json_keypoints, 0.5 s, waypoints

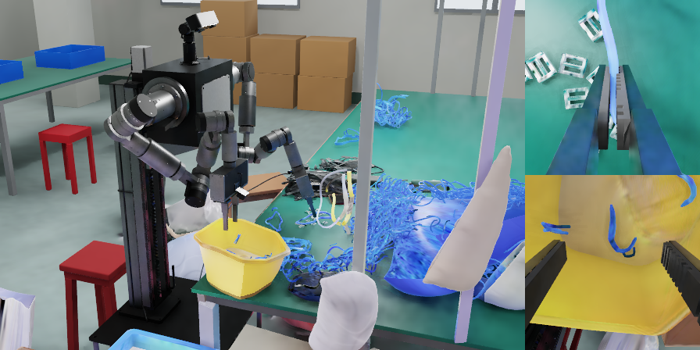R 241 -265 162, -1 0 -100, -6 -100 0, 55. L 392 131 47, 32 11 -94, 40 -92 3, 4. Camera 847 -1682 869, -32 88 -34, 94 34 0
{"right": {"points": [241.9, -264.6, 281.7, 243.5, -227.7, 161.5, 239.1, -302.5, 161.8]}, "left": {"points": [354.0, 118.4, 160.0, 396.7, 120.6, 47.3, 387.3, 142.3, 46.6]}}

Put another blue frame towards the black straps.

{"right": {"points": [240.4, -264.1, 281.6, 243.2, -227.7, 161.3, 239.2, -302.5, 161.9]}, "left": {"points": [237.4, 227.8, 152.5, 267.6, 252.6, 38.6, 251.3, 264.3, 38.6]}}
